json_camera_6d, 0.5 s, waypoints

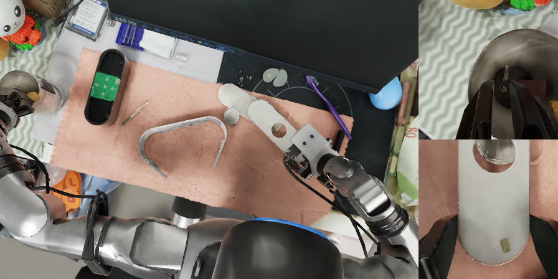R 203 21 724, -32 -29 90, 73 -69 4, 59. L -417 -90 668, -22 -52 82, 94 -33 4, 13. Camera 765, 0 -6 -100
{"right": {"position": [0.203, 0.021, 0.724], "rotation": [-0.610, -0.668, -0.426, 0.726, -0.687, 0.039], "gripper": 0.059}, "left": {"position": [-0.417, -0.090, 0.668], "rotation": [-0.248, -0.786, -0.566, 0.943, -0.329, 0.043], "gripper": 0.013}}

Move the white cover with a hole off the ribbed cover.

{"right": {"position": [0.188, 0.073, 0.743], "rotation": [-0.735, -0.486, -0.473, 0.523, -0.850, 0.060], "gripper": 0.048}, "left": {"position": [-0.327, -0.093, 0.619], "rotation": [-0.047, -0.774, -0.631, 0.998, -0.061, 0.000], "gripper": 0.062}}
